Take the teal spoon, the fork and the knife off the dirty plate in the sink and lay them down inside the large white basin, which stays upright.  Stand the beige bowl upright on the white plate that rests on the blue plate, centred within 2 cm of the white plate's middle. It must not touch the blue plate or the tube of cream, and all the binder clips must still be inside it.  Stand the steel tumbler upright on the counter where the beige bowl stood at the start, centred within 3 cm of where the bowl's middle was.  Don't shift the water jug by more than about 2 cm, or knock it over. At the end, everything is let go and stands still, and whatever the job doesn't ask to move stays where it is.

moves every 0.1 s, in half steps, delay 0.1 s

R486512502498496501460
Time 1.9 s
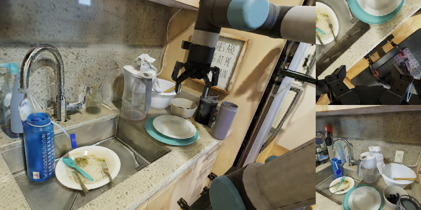C524 R536554397501600498599499512085

R471526502498492501460
R447550505498486501460
R433566505498482499460
R412586507498474499473
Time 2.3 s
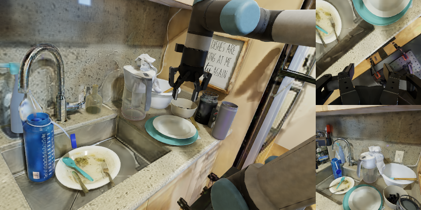C524 R528560398501600498598499519043

R402596508498470501485
R394604508501468502500
R394606508502468501500
R394606508504468501500
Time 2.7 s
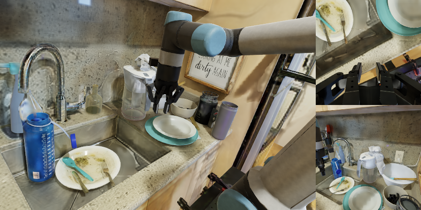C524 R509577401500600499593500537028

R394606508505468503500
R394606508507468502500
R395606510507466504500
R395604512510466505500
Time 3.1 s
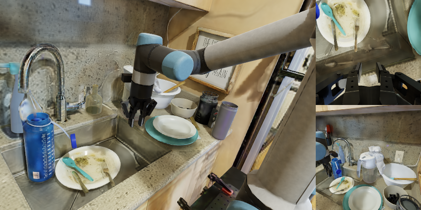C524 R490595403498600503584500555028

R395604512509466508500
R393604512509468508500
R393606512509468508500
R393606512509468510500
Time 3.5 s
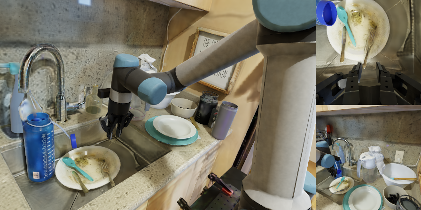C524 R471613406492599508571500570028

R395606512509468510500
R399606511509468510500
R401606510509470510500
R417594508507474510500
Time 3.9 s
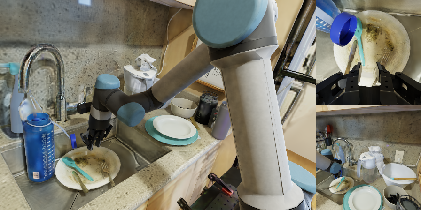C524 R452632408483598512556499583028

R431584508505480509500
R457562504502488506500
R471550502501492502500
R489526499
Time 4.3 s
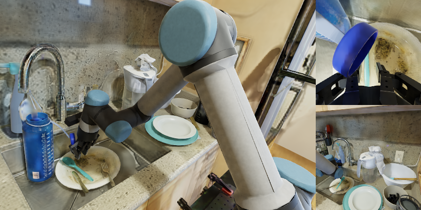C524 R442644410477597513548500588028

R495514497
R501504496
R501504496
R503504495
R503504495
R501504498
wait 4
R516510499487500506500
R529518500474500512500
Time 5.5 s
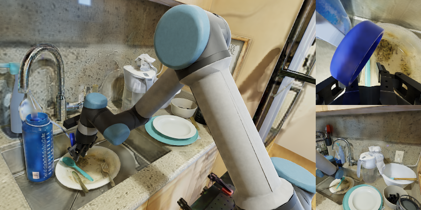C524 R442646410477597511547501588028

R535530500467500516500
R530534502467500516500
R511548501478500511500
R494556500485500506500
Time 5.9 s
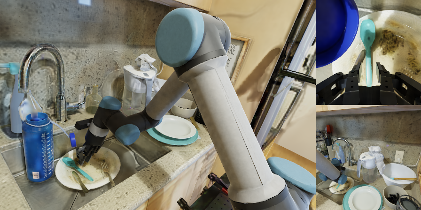C524 R447652409468594492546523586028

R482552497
R485542498
R487528500
R490522501
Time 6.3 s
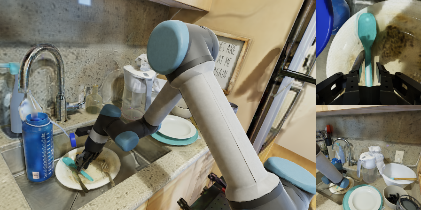C524 R444660409467594489545526585028

R494510502
R497504503
hold
hold
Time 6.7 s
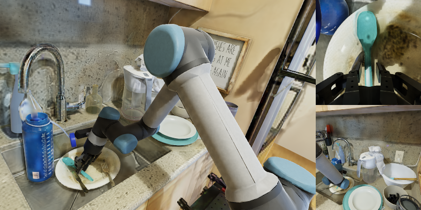C524 R444662409467594490545525585028

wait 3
R501500502500500500472
R500500500498500501472
R500500500498500501473
R500498500500500500486
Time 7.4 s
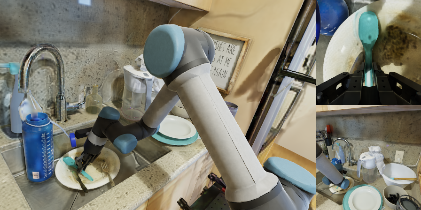C524 R444662409467594489545526585013

R501498502500500500487
R501498502500500500487
R506486500
R511472503
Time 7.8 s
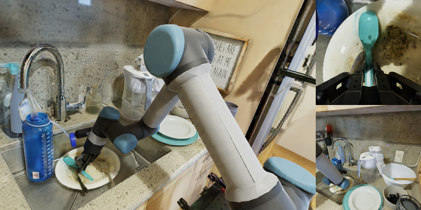C524 R444662409467594489545526585013

R518452505
R523440506
R520446505
R516456504
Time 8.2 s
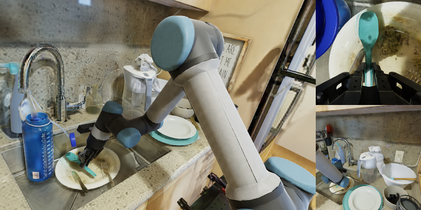C524 R447653410467594489545526585013

R509476502
R504486501
R502496499
R500496500
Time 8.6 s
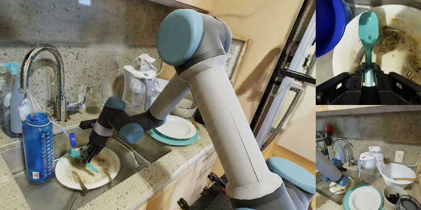C524 R448650410467594489545526585013

R500496500
R500496500
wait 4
R511482503500504500490
R522464504501508498490
R545436506504526491490
R562422505504542486490
R581410506503564480490
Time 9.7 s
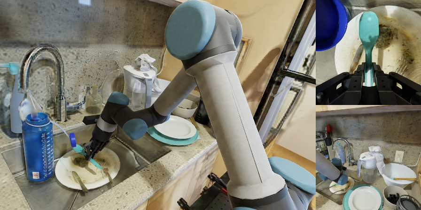C524 R455641411470595495558522579013

R589406505500572479490
R598408509498580478490
R601410512498580480490
R611414522495580483490
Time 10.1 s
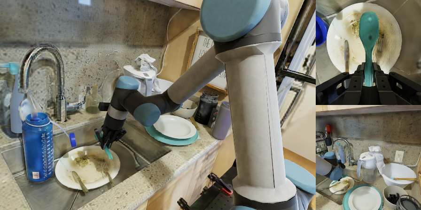C524 R472624412483598505589513543013

R619414528496578485490
R626418540495572489490
R627422548495568491490
R623430566496558495490
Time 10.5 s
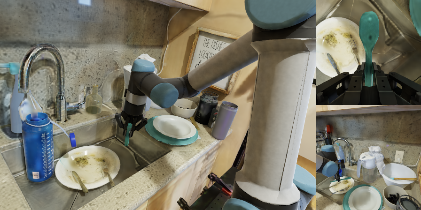C524 R493609418494600508600506499013

R621434573497550497490
R613442588498536499490
R608444598498528499490
R595450612498516501490
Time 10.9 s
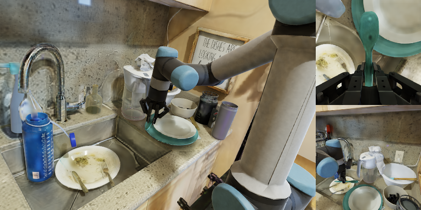C524 R514598433497600507596505473013

R589452620498510501490
R577458629
R571462636498498501490
R558468641498494501490
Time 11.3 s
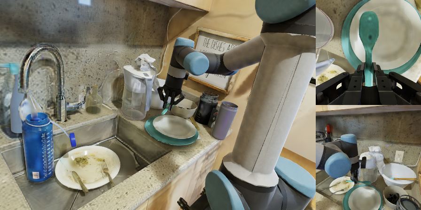C524 R529590455497600506595505469013

R552470643498492501490
R539474647
R532474651500496500490
R516478654499500498490
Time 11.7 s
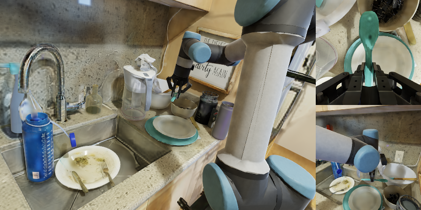C524 R537584482496600506596505472013

R507480654501504498490
R487484654501514496490
R474484653503522495490
R449492648505530494490
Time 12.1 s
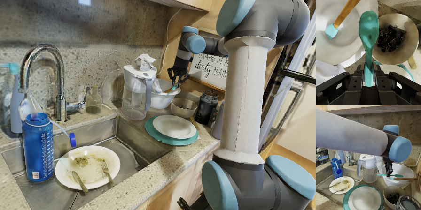C524 R536579509498600507594504466013

R437498641507534494490
R415512629508534498490
R404526620509530502490
R402550591508528506490
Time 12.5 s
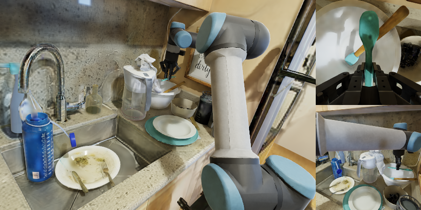C524 R523579533502599512585505448013

R411568572508528506490
R441580542505540503490
R463584530501550498490
R487586514496564493490
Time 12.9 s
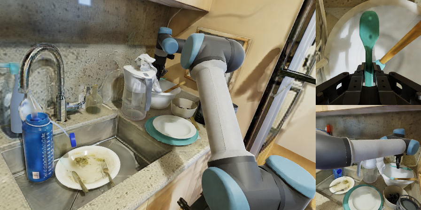C524 R511591543503599516570509430013

R495588512493572492490
R504584505491568492490
R504582505490560493490
R502572501490540495490
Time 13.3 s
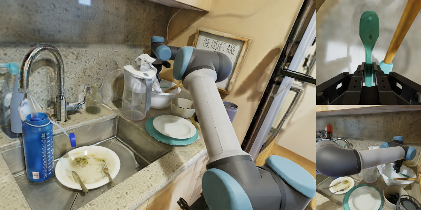C524 R511604545512599508536503407013

R501564502493530496490
R500552500498516499490
R498546501498510499490
R498532499
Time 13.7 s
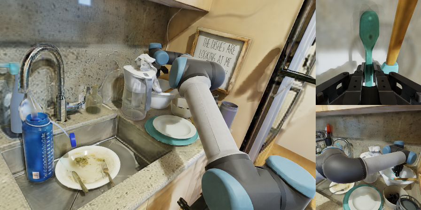C524 R512613545514599503522500403013

R498518501
R498510501
R498510499
R499510498
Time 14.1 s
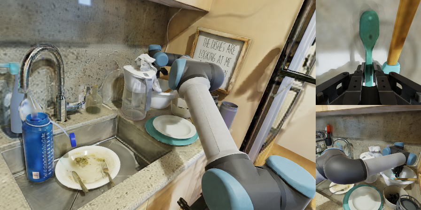C524 R512614545515599503522500402013

R499510498
R500506500
R500504500
R500502500
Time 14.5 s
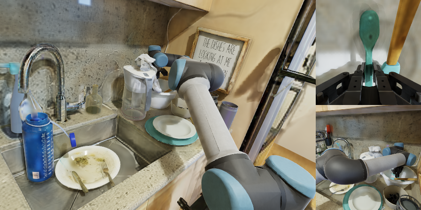C524 R512614545515599503522499402013

R499502498
R499502498
R499502498500500500514
R500500500500500500514
R500500500500500500514
R498500501500500500508
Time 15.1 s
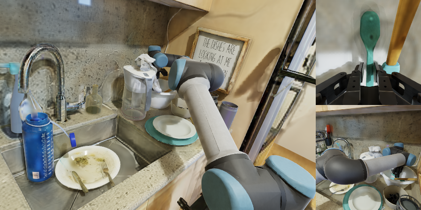C524 R512615545515599503522499402027

R501480496500498500500
R502460491502496499500
R507424473502486501500
R509402458505476503500
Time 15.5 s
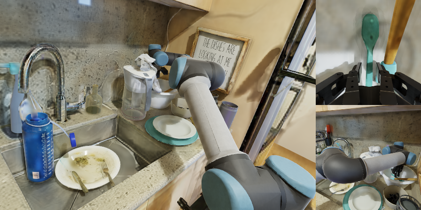C524 R512610543515599503525499403028

R520380434504460507500
R529374423503452510500
R552398414498448515500
R567420416493452519500
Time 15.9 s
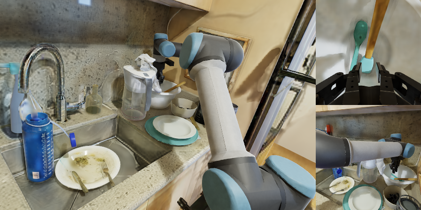C524 R517591530508599507550502413028

R585456400491456519500
R587472385492456517500
R577490365500458515500
R561494359505458511500
